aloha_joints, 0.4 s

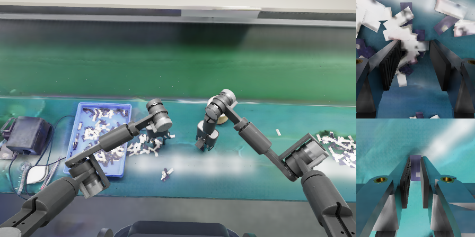R joints -37 87 39 -72 41 106 -89, 478 -106 20, 1 1 -100, 67 74 1, 10. L joints -130 -100 150 -76 -31 104 -77, 498 92 15, 0 1 -100, 22 -97 -1, 35. Camera 20 2 1193, 45 1 -89, 3 -100 1
[-2.277, -1.748, 2.618, -1.327, -0.534, 1.822, -1.337, 0.47, -0.654, 1.524, 0.686, -1.263, 0.720, 1.842, -1.554, 0.14]

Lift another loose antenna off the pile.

[-2.278, -1.748, 2.618, -1.327, -0.533, 1.825, -1.338, 0.00, -0.655, 1.524, 0.686, -1.262, 0.719, 1.840, -1.554, 0.34]
